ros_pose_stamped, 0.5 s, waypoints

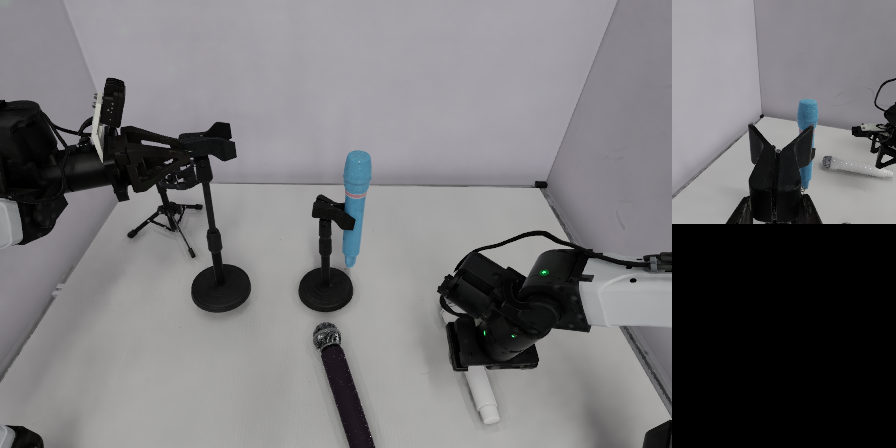R 192 -213 93, 32 2 -95, -5 100 0, 74. L 355 231 356, 35 -94 1, -94 -35 -2, 29. Camera -182 8 680, 76 0 -65, 0 -100 1
right_pose: {position: {x: 0.1920, y: -0.2129, z: 0.0935}, orientation: {x: -0.025, y: 0.986, z: 0.006, w: 0.165}}
right_gripper: {position: 0.0737}
left_pose: {position: {x: 0.3548, y: 0.2310, z: 0.3556}, orientation: {x: 0.576, y: -0.407, z: 0.586, w: 0.399}}
left_gripper: {position: 0.0294}

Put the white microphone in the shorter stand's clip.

right_pose: {position: {x: 0.1720, y: -0.2370, z: 0.0715}, orientation: {x: -0.027, y: 1.000, z: 0.013, w: -0.004}}
right_gripper: {position: 0.0743}
left_pose: {position: {x: 0.3648, y: 0.2710, z: 0.2976}, orientation: {x: 0.594, y: -0.363, z: 0.615, w: 0.371}}
left_gripper: {position: 0.0000}
